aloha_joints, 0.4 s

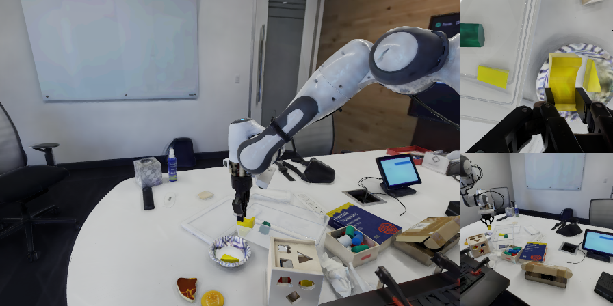R joints 17 50 15 -94 -20 138 -11, 572 335 156, -4 -4 -100, -80 61 1, 29. Camera -157 618 681, 89 -28 -35, -29 -96 3
[0.289, 0.867, 0.269, -1.640, -0.356, 2.406, -0.195, 0.33]

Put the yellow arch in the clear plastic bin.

[0.169, 0.681, 0.275, -1.905, -0.352, 2.506, -0.262, 0.00]
